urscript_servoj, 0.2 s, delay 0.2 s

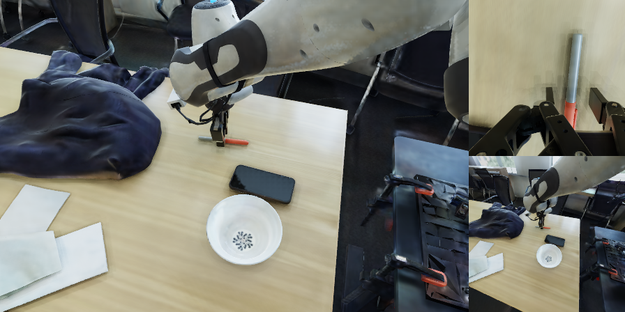R joints 29 60 -47 -96 54 128 128, 645 -127 21, -2 1 -100, 18 -98 -1, 44. Camera 444 392 578, 20 -63 -75, -95 -30 0
servoj([0.5143, 1.0422, -0.8266, -1.6711, 0.9380, 2.2366, 2.2359])
rq_move(128)

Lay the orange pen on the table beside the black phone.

servoj([0.5058, 1.0468, -0.8104, -1.6682, 0.9411, 2.2710, 2.2345])
rq_move(127)
